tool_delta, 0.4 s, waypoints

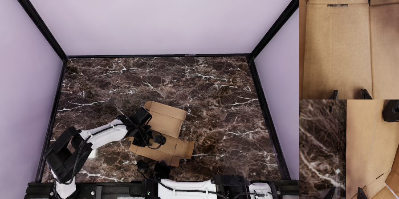R 55 883 74, 19 79 58, 27 -61 75, 28. L -1 891 185, 47 87 -15, -30 0 -95, 26. Camera 908, -1 91 42, 100 1 0

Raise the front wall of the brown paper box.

R493493511499496498501 L493506506498499500500
